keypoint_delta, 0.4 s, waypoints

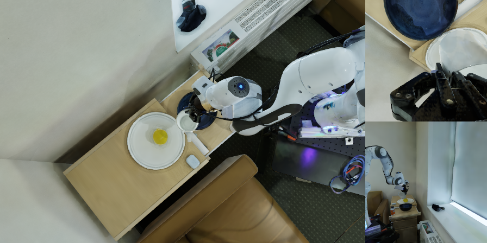R 24 1218 219, -44 90 -5, -5 -8 -100, 8. Camera 1442, 0 99 14, 100 0 0

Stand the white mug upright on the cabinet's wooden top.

R399495374505502483511504499
